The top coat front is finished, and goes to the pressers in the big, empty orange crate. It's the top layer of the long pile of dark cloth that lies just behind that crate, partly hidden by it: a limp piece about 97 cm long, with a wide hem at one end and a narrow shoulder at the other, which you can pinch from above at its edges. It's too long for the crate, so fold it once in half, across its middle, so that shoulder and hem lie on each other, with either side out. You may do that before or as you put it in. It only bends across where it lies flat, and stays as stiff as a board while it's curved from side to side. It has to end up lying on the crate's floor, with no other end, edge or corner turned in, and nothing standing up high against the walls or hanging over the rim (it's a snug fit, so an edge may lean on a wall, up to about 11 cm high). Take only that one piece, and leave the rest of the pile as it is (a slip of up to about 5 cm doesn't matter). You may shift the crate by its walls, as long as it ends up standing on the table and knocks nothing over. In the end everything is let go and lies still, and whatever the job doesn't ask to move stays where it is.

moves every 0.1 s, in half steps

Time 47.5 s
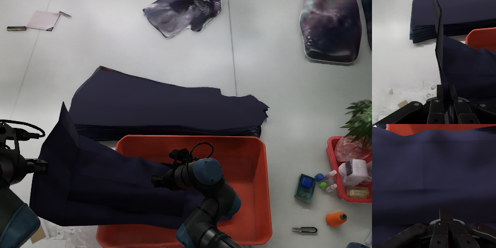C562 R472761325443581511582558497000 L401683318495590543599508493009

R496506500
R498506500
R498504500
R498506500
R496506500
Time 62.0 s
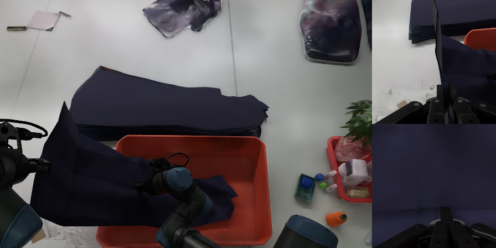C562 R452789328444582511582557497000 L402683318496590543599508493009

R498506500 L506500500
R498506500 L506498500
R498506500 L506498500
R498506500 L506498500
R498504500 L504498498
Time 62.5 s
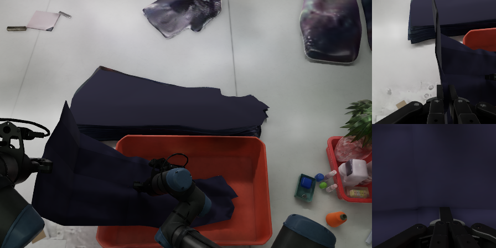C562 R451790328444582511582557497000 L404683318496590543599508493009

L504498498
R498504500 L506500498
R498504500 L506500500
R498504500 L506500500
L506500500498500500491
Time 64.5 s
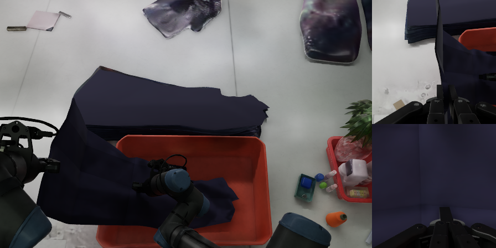C562 R450793328444582511582557496000 L409682318496591542599508493009

R500502500 L506500498
R500504500 L504500498
R500504500 L506500498
R500504498 L506502500
R500504498 L506502500
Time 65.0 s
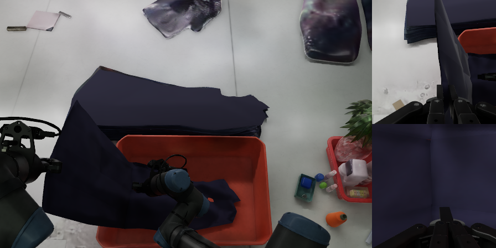C562 R450793328444582511582557497000 L410682318496591542599508493009

R498504498 L506502500
R500504500 L506500500
R500504500 L506500500
R500504500 L506500500500502500491
R498504500 L506500500
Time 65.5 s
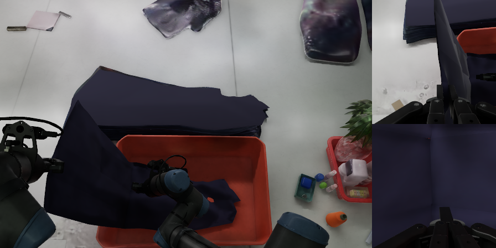C562 R450794328444582511582557497000 L411682318496591542599508492009

L506500500
R500504500 L506500498
L506500498
R500504500 L506500498
R500504500 L506500500
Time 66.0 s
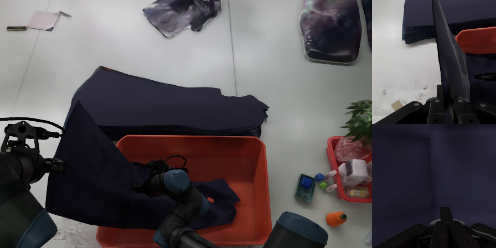C562 R449795328444582511582557497000 L412682318496591542599508492009

R498504500 L506500500
R498504500 L506500500
L506500500
R498502500 L506500498
R498502500 L506500498
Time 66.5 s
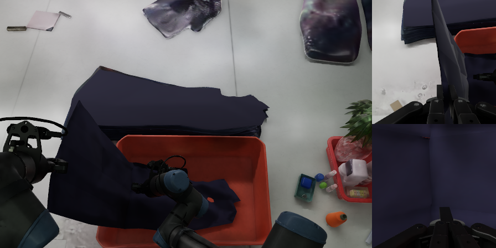C562 R449795328444582511582557496000 L414681318496591542599508492009

R498504500 L506500500
L506500500
R498504500 L506500500
L504500500
L506500500
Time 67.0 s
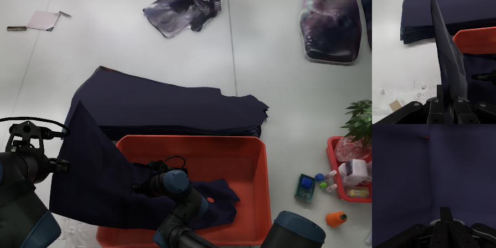C562 R449796328444582511582557496000 L415681318496591542599508492009

R498502500 L504500500
R498504500 L506502500
R498504500 L506502500
L506502498
R500504500 L504502498
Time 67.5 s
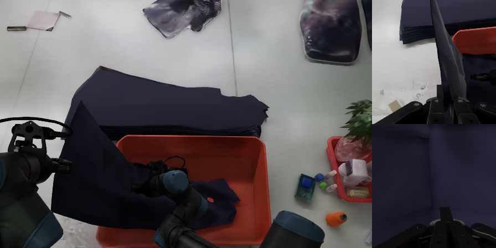C562 R449797328444582511582557496000 L416682318496591542599508492009

L504502500
R500504500 L506502500
R500504500 L506502500
R498504500 L506502500
R498504500 L506502500
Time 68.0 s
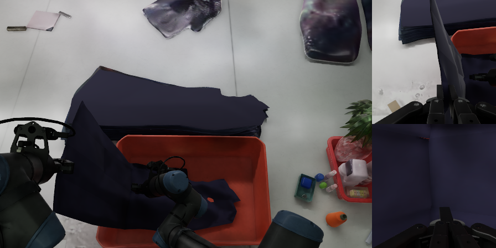C562 R448797328444582511582557496000 L417682318496591542599508492009

L506502500498502500491
R500502500 L504502500
R498502500 L504502500
R498504500 L506502498
R500504500 L506502498
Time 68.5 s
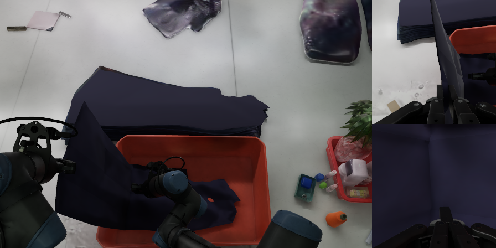C562 R448798328444582511582557496000 L418682317496591541599508491009

R500502500 L506502500
R500502500 L504502500
R498504500 L506502500
R498504500 L506502500
R498504500 L506502500
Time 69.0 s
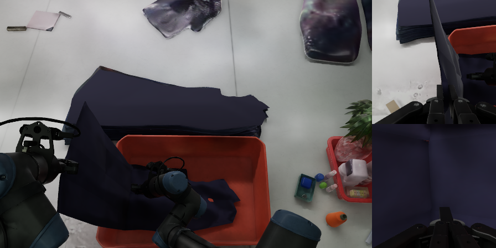C562 R448799328444582511582557496000 L420682317496591541599508491009

L504502500
R500502500 L504502500
R500502500 L506502500
R498504500 L506502500
R498504500 L506502498
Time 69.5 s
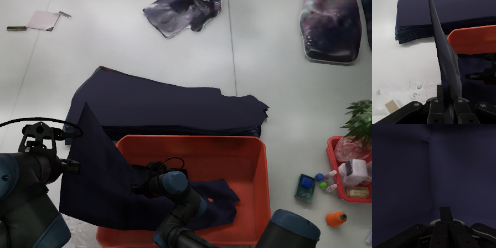C562 R448799328444582511582557496000 L421683317496591541599508491009

R498504500 L506502498
L506502500
R500502500 L506502500
R500502500 L504502500
R498504500 L504502500
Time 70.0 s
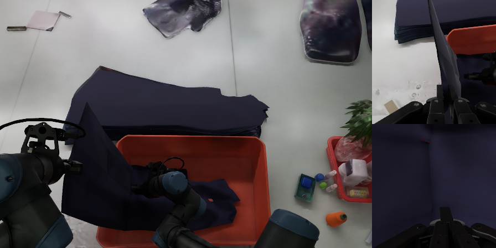C562 R447800328444582511582557497000 L422683317496591541599508491009

R498504500 L504502500
R498504500 L506502500
L506502500
R500502500 L506502500
R500502500 L506502498
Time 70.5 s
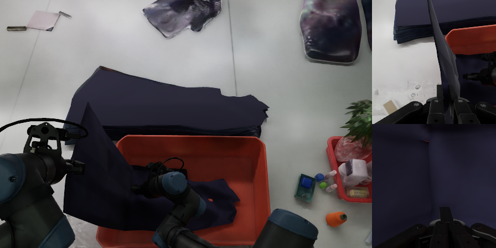C562 R447800328444582511582557496000 L423683317496591541599508491009

R498504500 L506502498
R498504498 L506502500
R498504498 L504502500
L504502500
R500504500 L504502500
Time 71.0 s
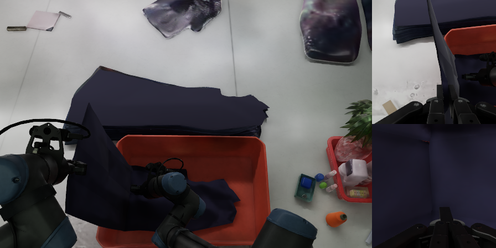C562 R447801328444582511582557497000 L424683317496591541599508491009

L506502500
R500504500 L506502500
L506502500
R500504500 L506502500
R500504500 L506502498
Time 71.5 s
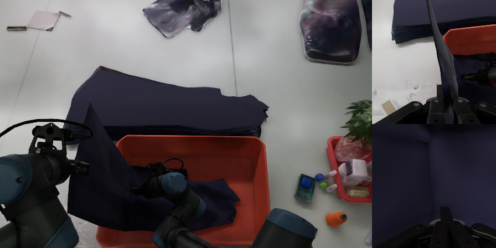C562 R447802328444582511582557496000 L426684317496591541599508491009

R498504500 L506502498
R498504500 L504502500
L504502500
R500502500 L504504500
R500502500 L504504500
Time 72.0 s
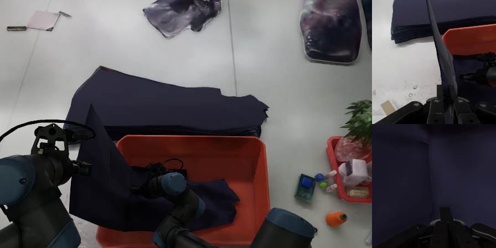C562 R447802328444582511582557496000 L427684317496591541599508491009

R500504500 L506504500
R500504500 L506502500500502500491
R500504500 L506504500
L504502500
R500504500 L504504498
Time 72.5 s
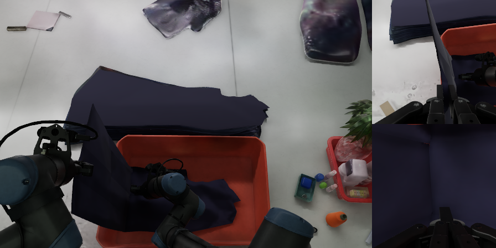C562 R447803328444582511582557496000 L428685317497591541599508490009

R500504500 L504502498
R498504500 L506504500
R498504500 L506504500
L506504500
R500502500 L504502500
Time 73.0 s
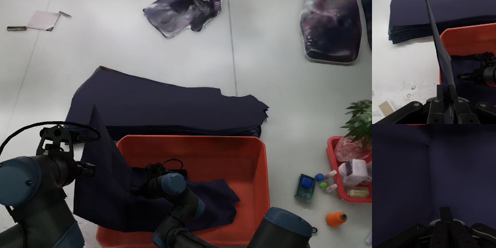C562 R446804328444582511582557496000 L429685317497591541599508490009

R500502500 L504502500
R500504500 L504504500
R500504500 L504504500
R500504500 L506504500
R500504500 L506502500
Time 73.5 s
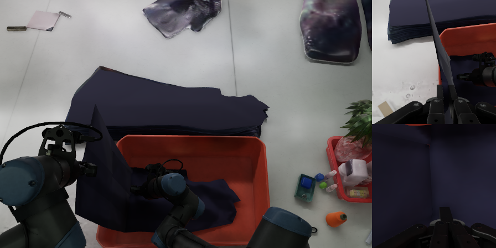C562 R446805328444582511582557496000 L430686317497591541599508490009

R500504500 L506504498
R498504500 L504502498
L504504500
R498502500 L504504500
R500502500 L504504500
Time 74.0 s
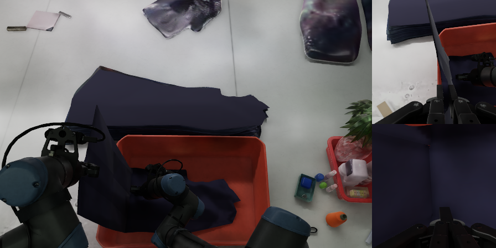C562 R446805328444582511582557496000 L431687317497591541599508490009

L504504500
R500502500 L506502500
R500504498 L506504500
R500504498 L506502500
R500504500 L504504500
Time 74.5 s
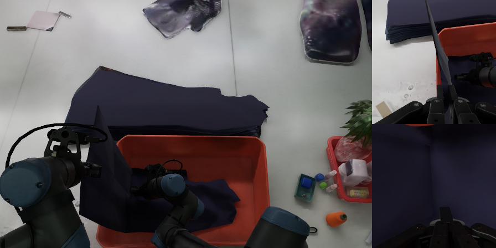C562 R446806328444582511582557497000 L433687317497591541599508490009

R500504500 L504502500
R500504500 L504504498
L506502498
R500502500 L506504500498500498491
R500504500 L506504500
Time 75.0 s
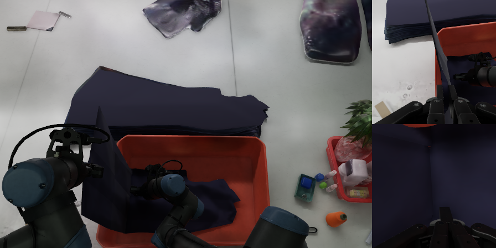C562 R446807328444582511582557496000 L434688317497591541599507490009

R500504500 L504504500
R500504500 L504502500
L504502500
R500504500 L506504500
R498504500 L506504500
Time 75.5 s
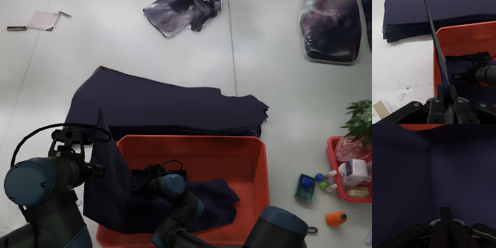C562 R446807328444582511582557496000 L435688317498591541599507490009

R498504500 L506504500
L504502500
R500502500 L504504500
R500504500 L504504500
R500504500 L506504498
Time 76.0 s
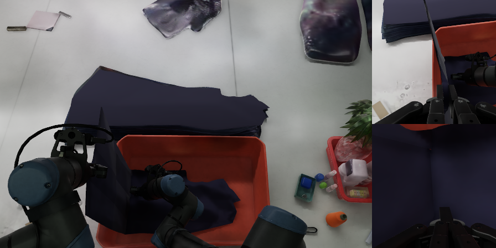C562 R445808328444582511582557497000 L436689317498591541599507490009

R500504500 L506502498
R500504500 L504502500
R500504500 L504502500
R498504500 L504504500
L504504500
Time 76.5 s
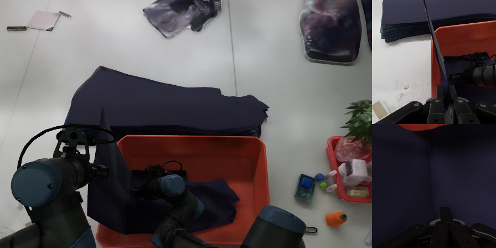C562 R445809328444582511582557496000 L437689317498591541599507490009

hold
hold
hold
hold
hold
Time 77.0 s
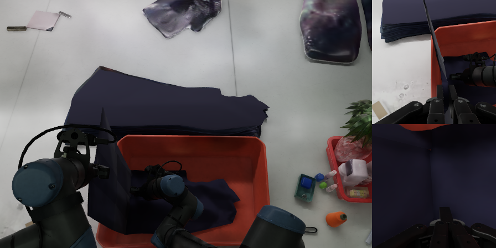C562 R445809328444582511582557496000 L437689317498591541599507490009

hold
hold
hold
hold
hold
R524466497
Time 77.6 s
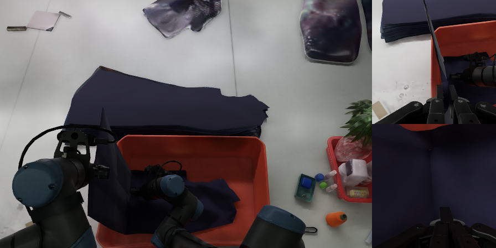C562 R445808328444582511582557496000 L437690317498591541599507490009

R548434496
R576406492
R582404492
R596408491
R602416491
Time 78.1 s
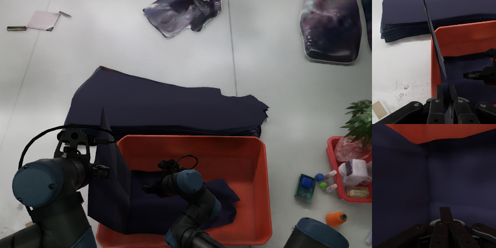C562 R463789326444582511582557496000 L437690317498591541599507490009

R612426491504500496500
R614430491506500492500
R616432490507502488515
R614432491505502488515
R614430491507502488528
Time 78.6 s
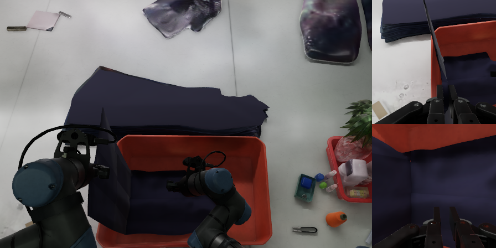C562 R488773324450585515586551498015 L437690317498591541599507490009

R614432493507502488515
R616432490507502488528
R616434490505502488516
R616432490505500488528
R614432491507500488516
